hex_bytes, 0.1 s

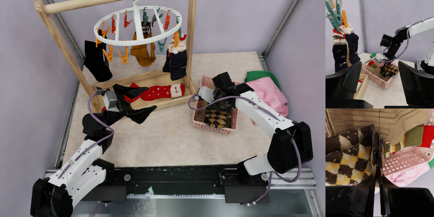R 251 828 450, -4 94 34, 37 -30 88, 9. L -78 601 376, 84 -39 37, 40 -2 -92, 83. Camera 955, -4 88 48, 100 4 0

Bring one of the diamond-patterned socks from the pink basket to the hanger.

7F88018228337FE80CFFF8008008008008008000BD
